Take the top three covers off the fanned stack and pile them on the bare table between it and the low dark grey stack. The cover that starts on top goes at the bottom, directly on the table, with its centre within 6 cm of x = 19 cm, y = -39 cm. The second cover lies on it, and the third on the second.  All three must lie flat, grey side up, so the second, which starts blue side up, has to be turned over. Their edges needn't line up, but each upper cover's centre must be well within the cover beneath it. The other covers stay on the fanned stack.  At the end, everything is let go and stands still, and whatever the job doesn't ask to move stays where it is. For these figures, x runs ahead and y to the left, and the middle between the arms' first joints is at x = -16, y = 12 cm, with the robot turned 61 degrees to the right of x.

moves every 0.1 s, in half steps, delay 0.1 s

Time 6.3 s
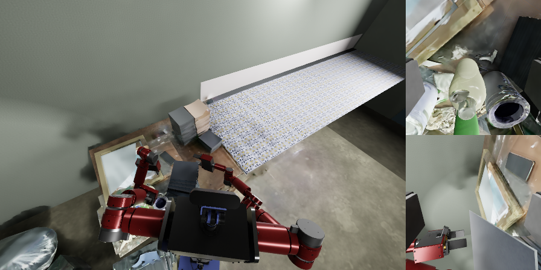C551 R492777411413522544520597490072e583744321 L415782382503600500599497490078e407760336

R498482502500500500460
R500498500500500500460
R500500500500500500460
R500500500500500500473
R500500500500500500490
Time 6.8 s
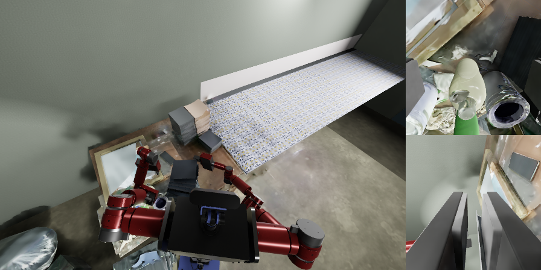C551 R492774412413522544520597490006e585744322 L415782382503600500599497490078e407760336

hold
hold
hold
R513482507500506500499
R523464514500510500499
R551456529502522498499
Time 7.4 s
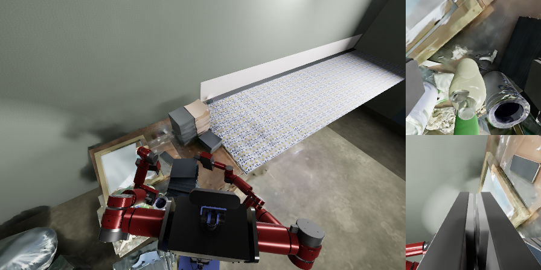C551 R493770413414522547519597489002e590745323 L415782382503600500599497490078e407760336

R570446542502534498499
R572452539502532500499
R568458538502528498499
R538478520502514496499
R515496509505502493500
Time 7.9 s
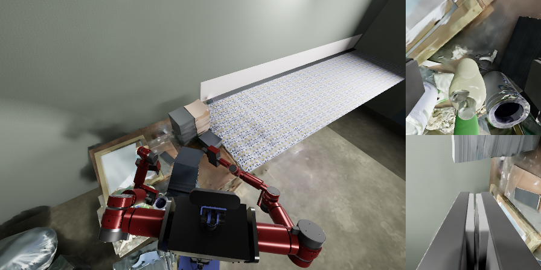C551 R508758422430522568515597483001e611740331 L415782382503600500599497490078e407760336

hold
hold
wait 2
R505496512502504502500e493508495
R522492542509520505500e472524485
R549502570511540505500e449538471
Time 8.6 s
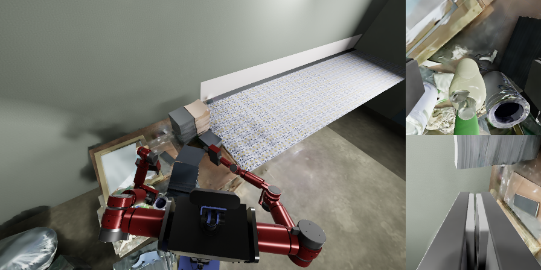C551 R511756426434520572514598486001e610739331 L415782382503600500599497490078e407760336

R579542573504556502500e429550454
R607606550489566495500e416554442
R619674503472566483500e411550430
R609720443459558474500e415540426
R582728394451546471500e423528429
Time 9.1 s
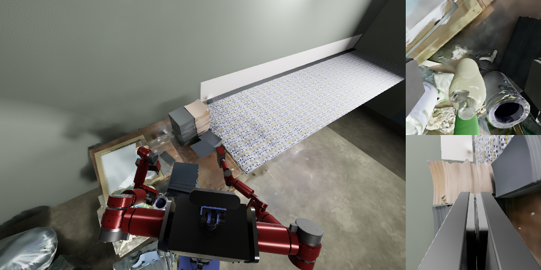C551 R541784437487531594514595471001e592751318 L415782382503600500599497490078e407760336

R551688379453530474500e440516441
R520614412470514485500e464508463
R501542464489504495500e487502485
R497506492
hold
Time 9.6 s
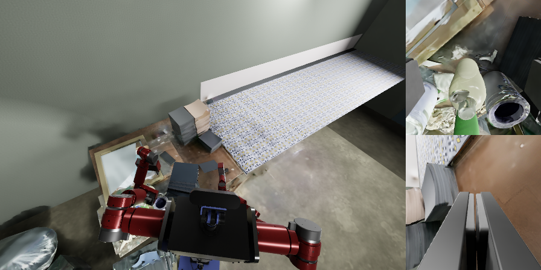C551 R551817417512555583520580444001e580754307 L415782382503600500599497490078e407760336

hold
hold
R500512500
R500524500
R502518498500500500514
R501512494500500498510
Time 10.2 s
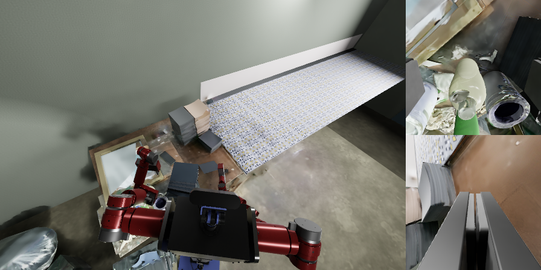C551 R551820417512555583520580444006e579754308 L415782382503600500599497490078e407760336

R497520490496490504505
R491522491493482513500
R505524489495488511500
R499520494495488509505
R491524495493484513505
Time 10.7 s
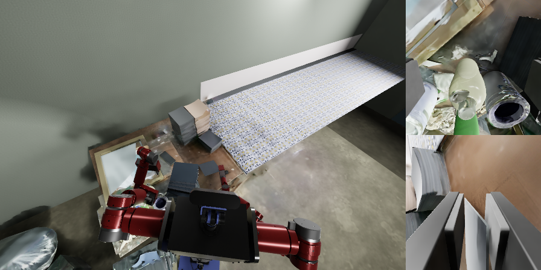C551 R549825415497559581521579443019e587759305 L415782382503600500599497490078e407760336

R496520496495486511500
R496520496495486509505
R489522495495484513505
R494518497497488510500
R496520498495486509505
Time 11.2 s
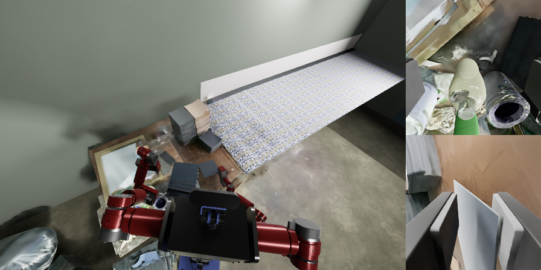C551 R546831414479561576521579442024e592762305 L415782382503600500599497490078e407760336

R490524497493482511505
R496518500495488509500
R498518500498496502505
R496522498500500500505
R494516499
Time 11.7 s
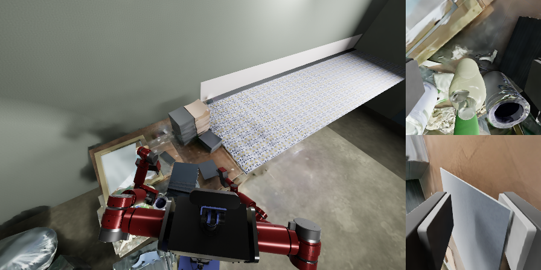C551 R544836413468563571523578441033e593761307 L415782382503600500599497490078e407760336

R499504490
R506496479
R507500473
R501478468500494500500
R499452468502492502500
